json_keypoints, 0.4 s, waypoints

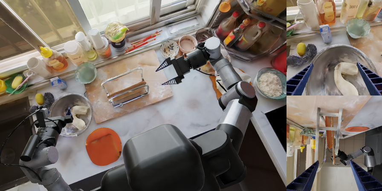R 389 -214 183, 3 92 -38, -100 0 -7, 75. L 435 323 164, 77 -22 -60, -25 -97 2, 103. Camera 132 -9 1065, 22 -10 -97, -39 -92 0
{"right": {"points": [385.1, -325.1, 229.6, 435.9, -214.4, 186.8, 341.3, -214.2, 180.2]}, "left": {"points": [342.5, 349.2, 235.9, 419.3, 263.6, 165.3, 450.5, 382.9, 162.4]}}

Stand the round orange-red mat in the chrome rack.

{"right": {"points": [372.7, -338.4, 244.9, 423.3, -227.6, 202.2, 328.4, -227.6, 195.6]}}
